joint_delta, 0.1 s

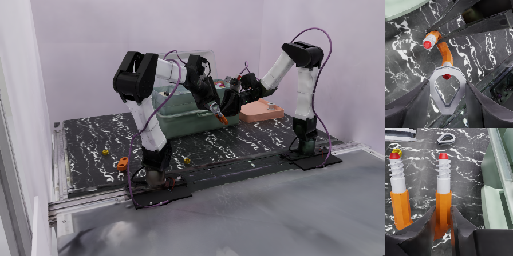R joints 17 93 39 24 -76 -35, 266 -55 122, -9 99 -13, 99 11 9, 17. L joints -53 68 48 -11 -1 -36, 208 1 186, 53 -67 -51, -45 -74 50, 42. Camera -919 553 583, 86 -35 -37, -38 -93 0

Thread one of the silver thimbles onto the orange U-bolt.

R499499495499507504483 L500500500500500500458
